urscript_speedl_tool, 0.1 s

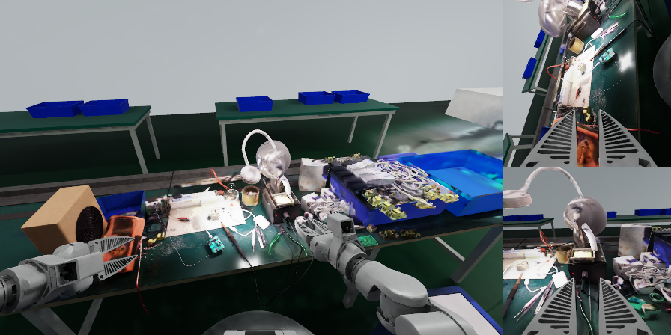R 174 502 491, -27 35 90, 96 5 26, 39. L -337 474 368, 26 57 78, 27 73 -62, 37. Base. Camera 614, 0 50 86, 100 0 0

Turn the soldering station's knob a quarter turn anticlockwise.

speedl(in_tool([-0.018, 0.022, 0.039, 0.27, -0.06, 0.62]), a=5) # right
rq_move(172) # right
speedl(in_tool([0.176, 0.045, 0.014, 0.32, 0.55, -0.60]), a=5) # left
rq_move(161) # left
set_base([0.000, 0.000, 0.00])
